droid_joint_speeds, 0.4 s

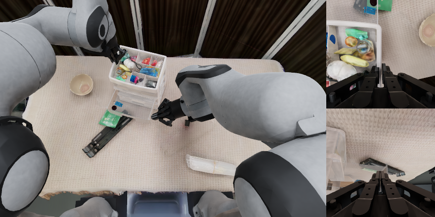R joints 13 7 -1 -148 80 128 -12, 385 -19 105, -4 79 -61, -100 -3 2, 1. L joints -10 15 0 -108 0 123 144, 607 142 224, 0 -1 -100, 33 95 0, 5. Camera 133 -35 842, 36 -2 -93, -5 -100 1

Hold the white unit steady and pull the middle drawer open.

[0.02, -0.04, 0.02, -0.06, 0.04, 0.02, -0.02, 1.00, 0.00, 0.00, 0.00, 0.00, 0.00, 0.00, 0.00, 1.00]
